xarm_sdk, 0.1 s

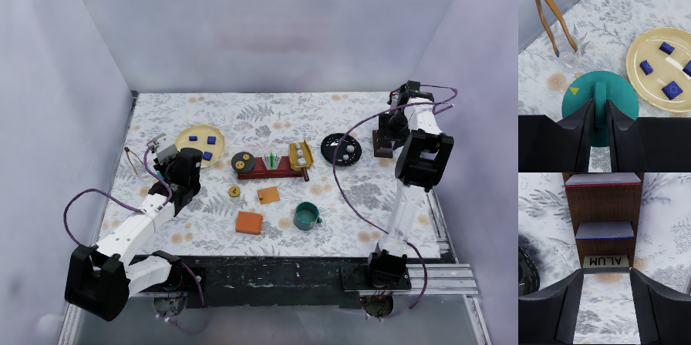R 460 -430 49, 20 -3 -98, -16 -99 0, 49. L 304 314 171, 73 57 -39, 61 -79 0, 12. Camera -174 26 968, 50 1 -87, -1 -100 -2
right.set_servo_cartesian([460.0, -429.9, 49.5, 179.9, -11.8, -9.0])
right.set_gripper_position(449)
left.set_servo_cartesian([304.5, 313.8, 171.2, -179.8, -67.2, 37.7])
left.set_gripper_position(111)

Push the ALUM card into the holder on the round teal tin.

right.set_gripper_position(48)
left.set_servo_cartesian([304.5, 313.6, 171.3, -179.8, -67.2, 37.7])
left.set_gripper_position(0)
